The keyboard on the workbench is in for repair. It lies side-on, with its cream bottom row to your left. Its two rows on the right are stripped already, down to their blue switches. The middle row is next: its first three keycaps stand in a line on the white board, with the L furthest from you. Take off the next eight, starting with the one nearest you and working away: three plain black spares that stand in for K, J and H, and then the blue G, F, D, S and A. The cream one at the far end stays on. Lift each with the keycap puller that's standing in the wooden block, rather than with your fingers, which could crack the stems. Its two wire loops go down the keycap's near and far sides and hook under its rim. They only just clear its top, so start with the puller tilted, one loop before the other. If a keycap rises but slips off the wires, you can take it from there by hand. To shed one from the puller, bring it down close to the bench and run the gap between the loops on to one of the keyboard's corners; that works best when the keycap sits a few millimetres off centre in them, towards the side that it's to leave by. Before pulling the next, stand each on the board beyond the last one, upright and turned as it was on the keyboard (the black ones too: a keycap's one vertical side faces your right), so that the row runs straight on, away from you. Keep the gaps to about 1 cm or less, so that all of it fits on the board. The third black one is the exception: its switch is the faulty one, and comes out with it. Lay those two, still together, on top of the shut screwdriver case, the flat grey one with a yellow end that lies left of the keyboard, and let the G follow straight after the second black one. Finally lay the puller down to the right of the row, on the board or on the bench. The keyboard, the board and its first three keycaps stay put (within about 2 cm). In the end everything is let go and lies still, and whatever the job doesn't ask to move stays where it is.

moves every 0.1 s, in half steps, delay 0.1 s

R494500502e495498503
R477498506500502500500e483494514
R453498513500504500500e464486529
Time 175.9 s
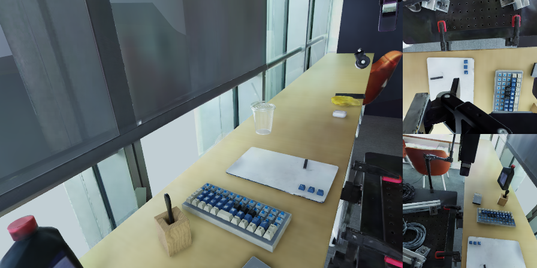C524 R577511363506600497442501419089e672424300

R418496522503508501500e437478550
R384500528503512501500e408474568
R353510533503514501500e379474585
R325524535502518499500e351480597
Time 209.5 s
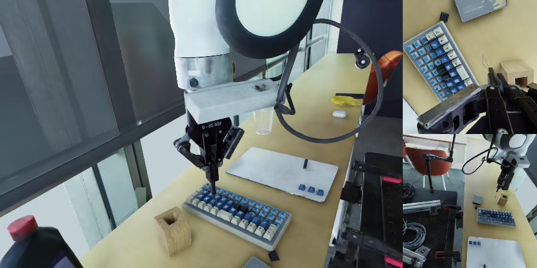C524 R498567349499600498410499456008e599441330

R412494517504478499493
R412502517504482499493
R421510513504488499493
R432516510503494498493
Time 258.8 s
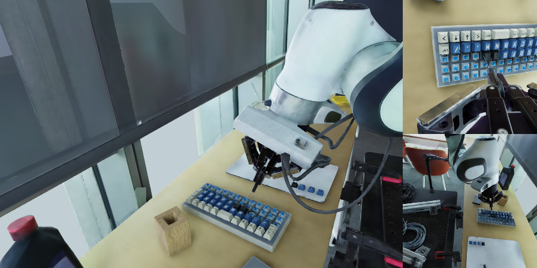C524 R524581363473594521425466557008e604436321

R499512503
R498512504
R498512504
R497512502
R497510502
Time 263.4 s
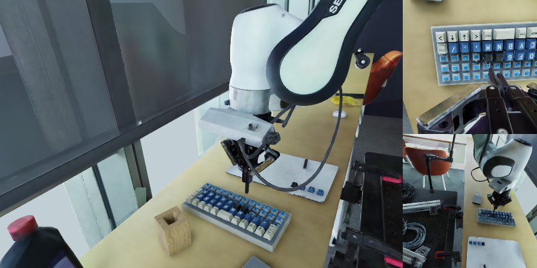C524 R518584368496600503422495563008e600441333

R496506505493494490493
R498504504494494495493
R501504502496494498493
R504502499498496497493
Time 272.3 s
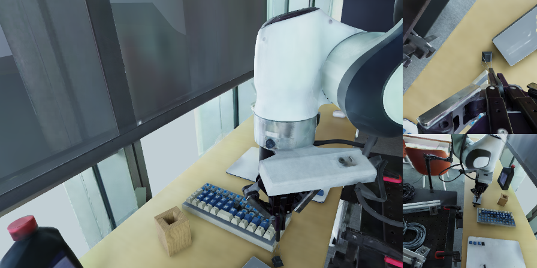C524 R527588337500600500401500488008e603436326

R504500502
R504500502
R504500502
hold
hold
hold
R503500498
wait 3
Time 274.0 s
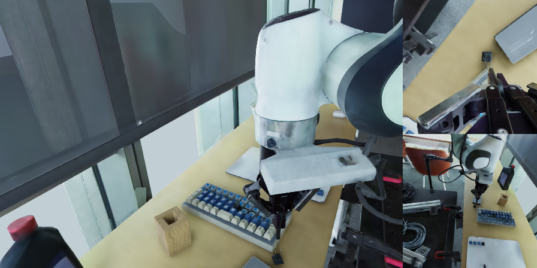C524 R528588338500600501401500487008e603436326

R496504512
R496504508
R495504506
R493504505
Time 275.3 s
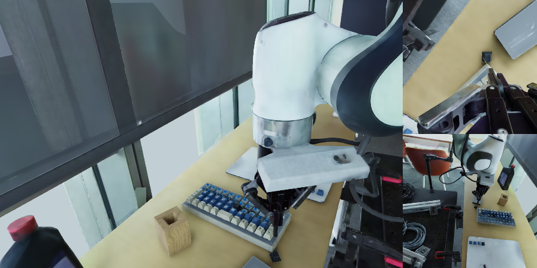C524 R527589340500600501401500487008e603437327

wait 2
R499500503
R496500505
R496500512
R497500517
R499502513
R500502507
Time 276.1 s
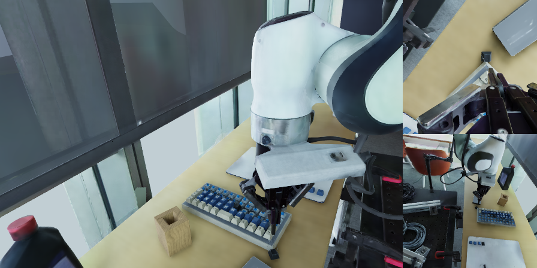C524 R527589342499600501401499487008e603437328

hold
hold
hold
R501484502
R501468502
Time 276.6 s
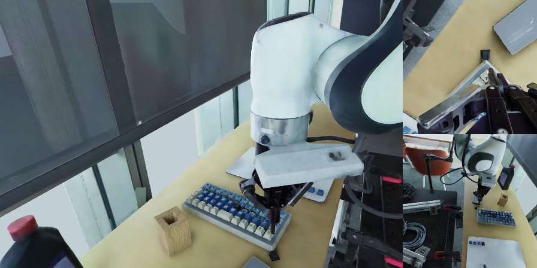C524 R527589342499600500401499487008e603437328

R499444503499498498493
R498422501
R476416507499490498493
R455420512500482500493
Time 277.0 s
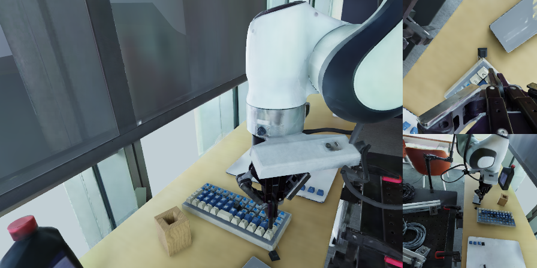C524 R525584343500600500401500486008e604436328

R445434511500478500493
R434452514501476497493
R425464515501474497493
R416472516501472497493
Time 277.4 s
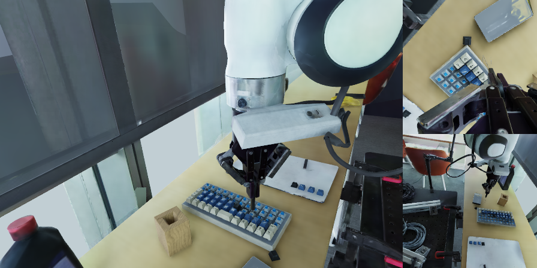C524 R515573345499600500403499474008e606435328

R434486514501478497493
R434490516499478496493
R428490518501476494493
R415484521502472496493
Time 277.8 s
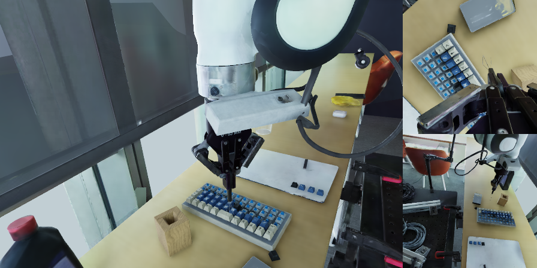C524 R505570346498600499407498464008e602438329

R432488517502478496493
R429490520502478496493
R424492520502478496493
R416490523505478497493
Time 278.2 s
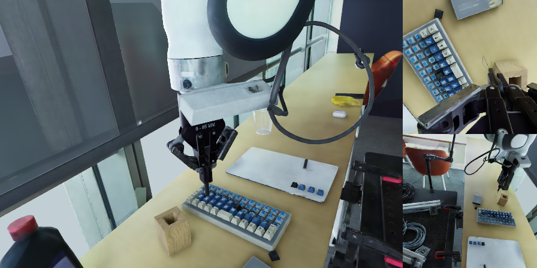C524 R495567348499600498411498454008e597443331

R418498525505484497493
R425506522505490497493
R438514518505494497493
R447516514505494497493
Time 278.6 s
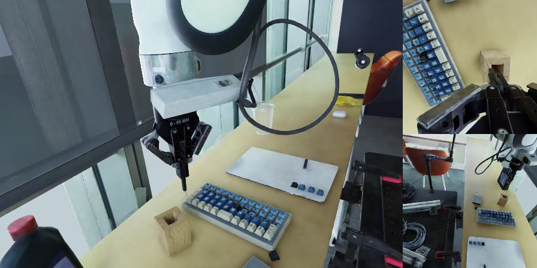C524 R484565351499600498415498447008e591449333

R462512512505496497493
R470514509505496497493
R478514507507498495493
R482516505507498495493
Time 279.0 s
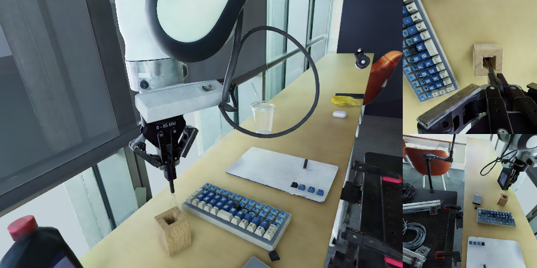C524 R478567353498600497416497446008e587455334

R485518503507498495493
R485518503507498495493
R487518502508498497493
R489512502508498497493
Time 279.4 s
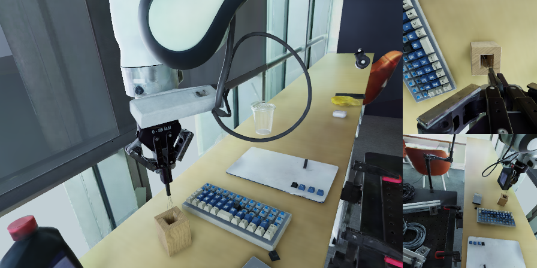C524 R476570353499600497416497446008e585458335

R494508502508498497493
R498502501508498497493
R500500500508498497493
R501500502508498497493
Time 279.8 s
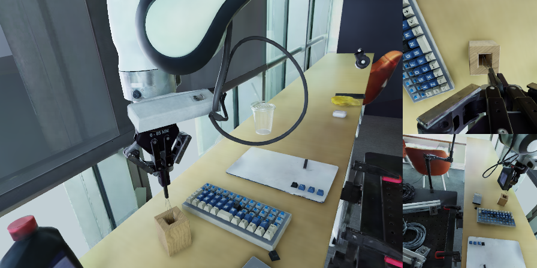C524 R475571353499600497416497446008e584459335

R501500502507498495493
R503502501505500497493
hold
hold
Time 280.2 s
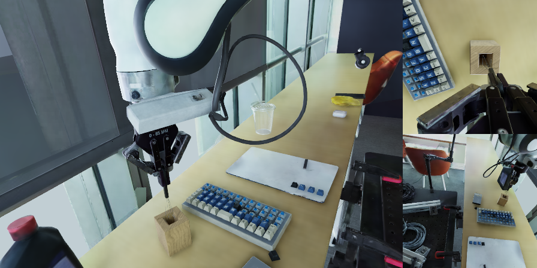C524 R475571353500600498417499444008e584460335

R501502504
hold
hold
R501502502
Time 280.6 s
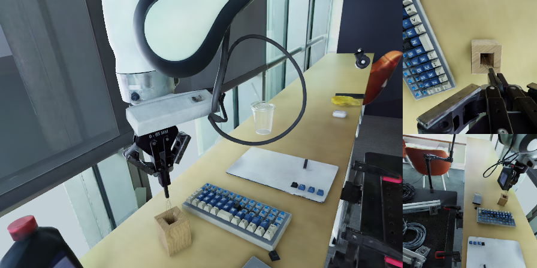C524 R475571353500600500416500445008e584460334

R499504503
R501508502
R500510500
R500514500
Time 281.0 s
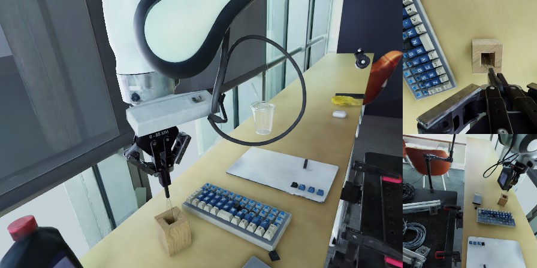C524 R475571354500600500416500446008e584460334

R497518499
R497518499
R496518501
R494518502
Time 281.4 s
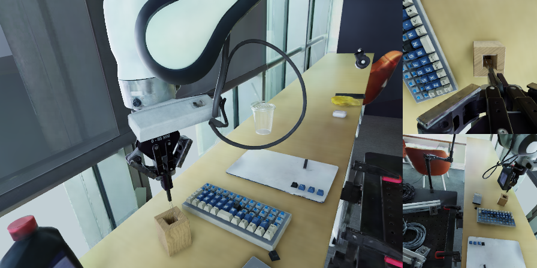C524 R476574354502600499416501446008e583461335

R493518500
R493520500
R492522498
R492520498
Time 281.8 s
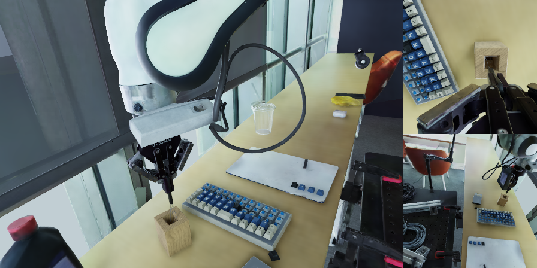C524 R476576354502600499416502446008e583462335

R492522498
R492522498
R492522498
R492522498
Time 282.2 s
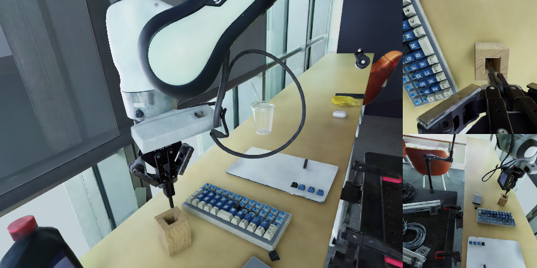C524 R476578354502600499416502446008e582463335

R492522498
R492520498
R493522500
R494522499
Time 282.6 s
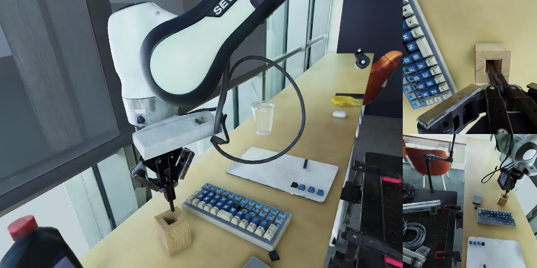C524 R476581354502600499416502446008e581465335

R494520499
R493522497
R493522497
R493520497
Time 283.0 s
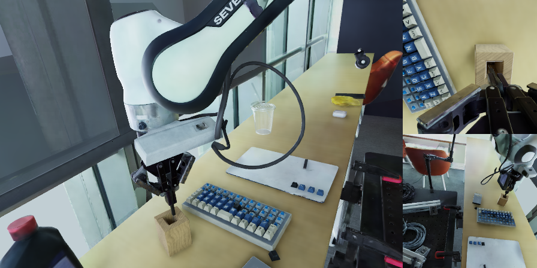C524 R476583354502600499416502446008e581466335

R494522499
R494522499
R494522499
R492516498
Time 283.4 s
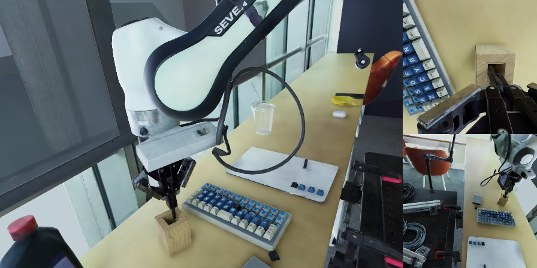C524 R476586354502600499416502446008e580467335

R492510498
R492506498
R492504498
R493504500
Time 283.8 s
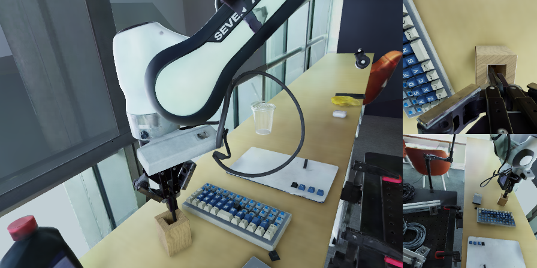C524 R476587354502600499416502446008e580468335

R493504500
R494504499
hold
hold
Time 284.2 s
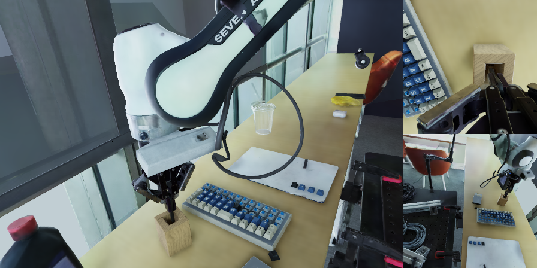C524 R475588354501600500416500446008e580468335

hold
R504498499
R504498499
R506498498
R506498498
R504498499
R504496499
R504496499
R504496499
R504496499
R504496499
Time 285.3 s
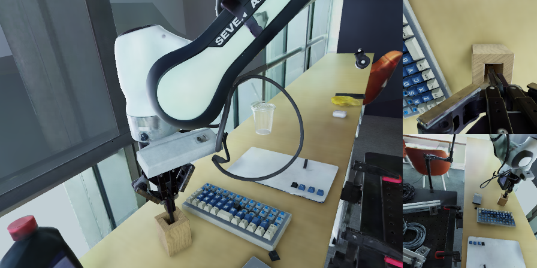C524 R475588354500600500416500446008e580468335

hold
hold
hold
hold
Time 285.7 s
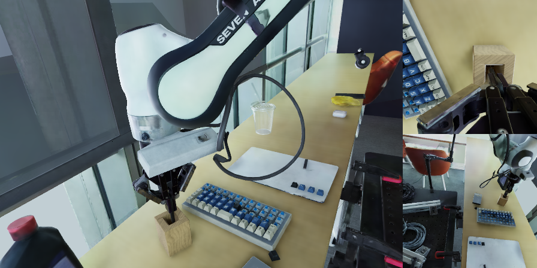C524 R476588353500600500416500445008e580467335

hold
hold
hold
R498502501500500500525
R498500501500500500525
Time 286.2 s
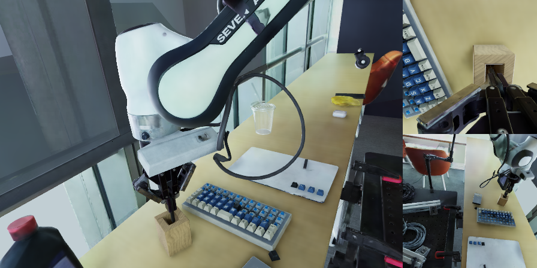C524 R476588354500600500416500446008e580467335

R503488493500500500524
R508474487500500500515
R517448472500500500507
R525426459
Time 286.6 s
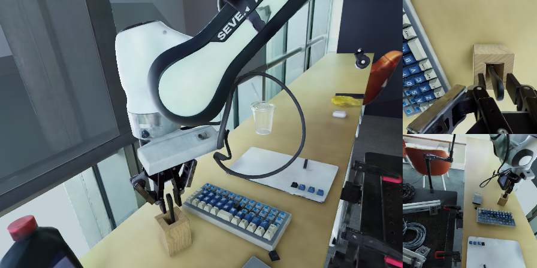C524 R476586353500600500416500446032e581466335

R548426450500504500500
R569436445499508498500
R589474456499514498500
R598508467499518498500
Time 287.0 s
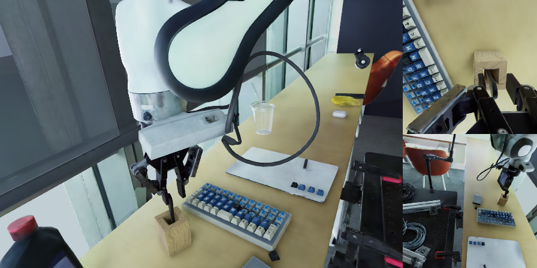C524 R480577348500600500415500448032e585457333

R600532476497520499500
R600542480497522499500
R595542483498522501500
R591538484498522501500
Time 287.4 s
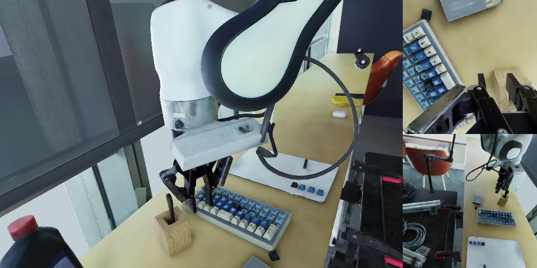C524 R496583345501600500409501458032e591449331

R591534484498522501500
R588532483498524501500
R585532483498524501500
R584532484501522502500
